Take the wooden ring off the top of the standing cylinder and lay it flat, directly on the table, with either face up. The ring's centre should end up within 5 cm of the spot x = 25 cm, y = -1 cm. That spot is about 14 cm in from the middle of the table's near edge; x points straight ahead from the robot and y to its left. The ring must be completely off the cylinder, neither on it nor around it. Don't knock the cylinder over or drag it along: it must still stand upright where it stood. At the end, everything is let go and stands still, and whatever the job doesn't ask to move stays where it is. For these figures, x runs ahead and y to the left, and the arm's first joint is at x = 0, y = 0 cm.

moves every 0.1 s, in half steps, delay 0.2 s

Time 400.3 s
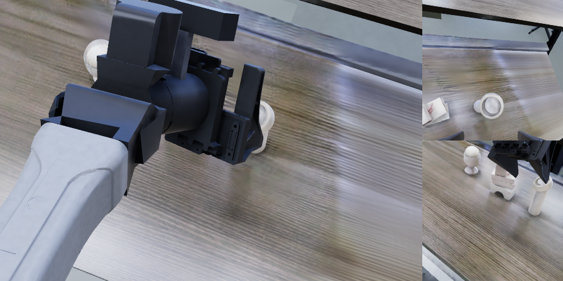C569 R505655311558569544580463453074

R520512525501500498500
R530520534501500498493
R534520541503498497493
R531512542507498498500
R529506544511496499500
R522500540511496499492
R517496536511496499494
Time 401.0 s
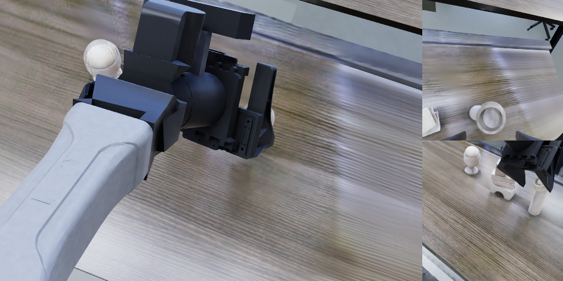C569 R510661313559570540579460453068

R508492529510496501492
R505490526510496501500
R502488521508496502500
R503488520508496502505
R501490517508498502500
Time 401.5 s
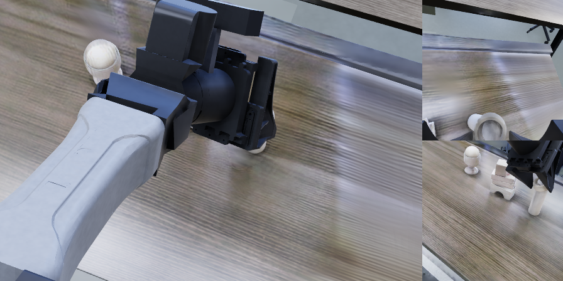C569 R512663316560569541579460453053

R501490517508498502500
R501490517506498502500
R500490515
R501492511504500501474
R501496504502500501474
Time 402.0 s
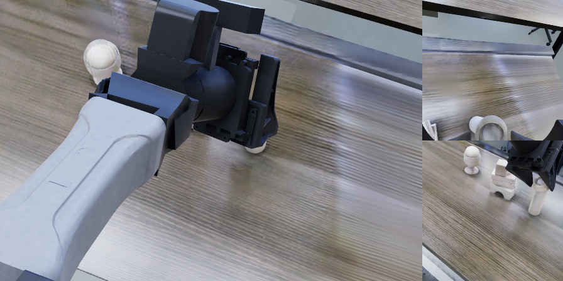C569 R512662317558569543580462453055

R500500500500500500486
R501502498500500500491
R501502498500500500491
R501502498500500500491
R499494498
R495486496
R490468497
R487450496
R485444496
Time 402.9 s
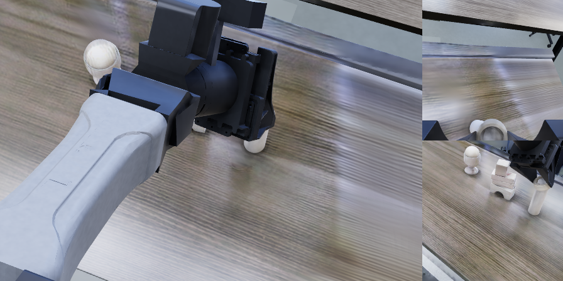C569 R513661318558568544580463453039

R484444491
R485464487
R489482482
R490494483494504500490
R492494485
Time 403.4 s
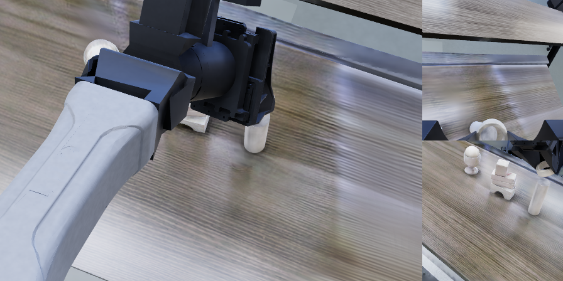C569 R512653320558568546580463453039

R495492488
R496490491
R498490493
R499490496
R501492498
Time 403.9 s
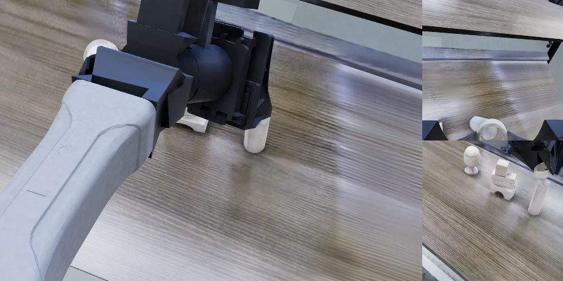C569 R511653318558569543580462454039

R500496500
hold
hold
hold
R482504484500498506490
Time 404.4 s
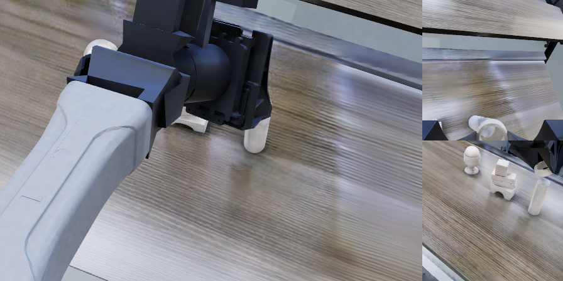C569 R511652318559569543579462453039

R463506470498496514490
R431526443495492530490
R406554421488488547490
R400594413482486555490
R401618419478486560490
R417626436481486559490
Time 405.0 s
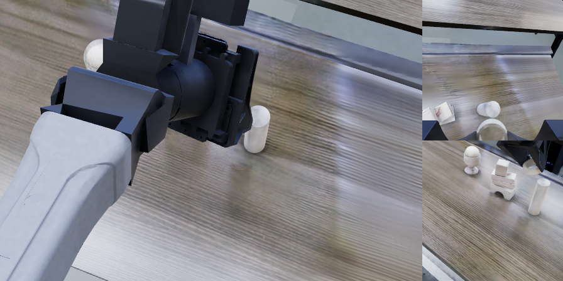C569 R503651311550573547584471454039

R434620449484488554490
R451604467491490545490
R461594484496490536490
R472580496499492525490
R480568503502492515490
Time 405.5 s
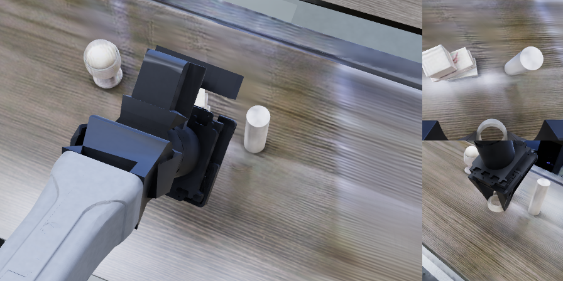C569 R492670300524589539591493460039

R490552507504494507490
R494542507505494506490
R496530505503494505490
R496524501501496504490
R495522496
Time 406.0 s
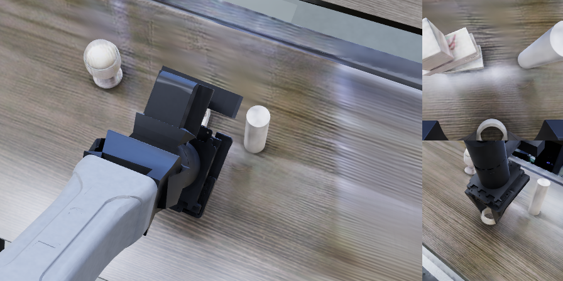C569 R489679299517590539592499461039

R495520494
R494522492
R495522490497496503490
R495520490
R496512493
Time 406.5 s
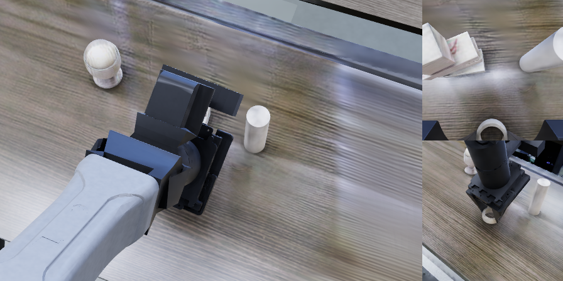C569 R489680300517590541592500462039

hold
R499504498
R499504496
R499504496
R499504496
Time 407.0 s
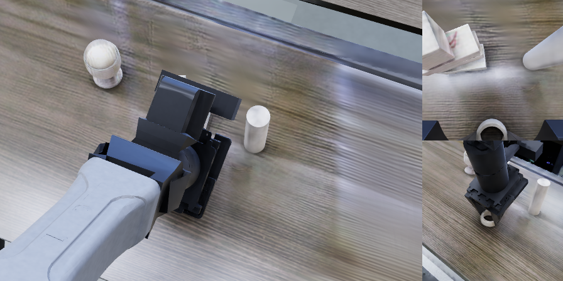C569 R489682300516590541593500463039

R499502496
R499502496
R497504495
R499502496
R499502496
R499502496499500502517
R497502495499500502517
R497502495499500502514
R494500500
R496500501
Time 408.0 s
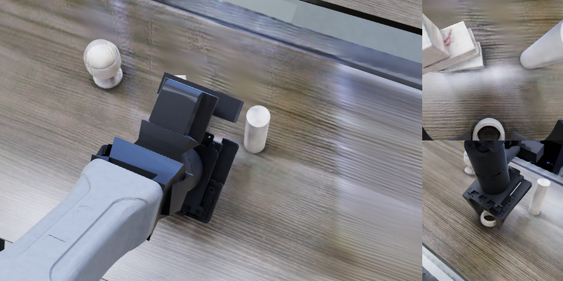C569 R490682299516590540593500463056

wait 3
R495484496
R493466494
R491438487500500500508
R496408491502500499508
R501404502506502495509
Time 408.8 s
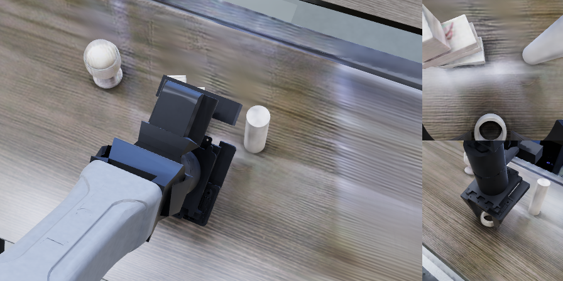C569 R488681297514591538593501463056

R505414510507502496500
R505446504
R504468501
R505474506
R508472515508502494500
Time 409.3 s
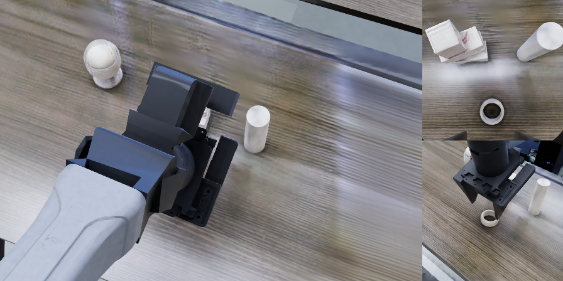C569 R487671295513592538593502464066

R511470518510502495500
R513470520510502493500
R513472520510502493500
R510480515508502494500
R506492508
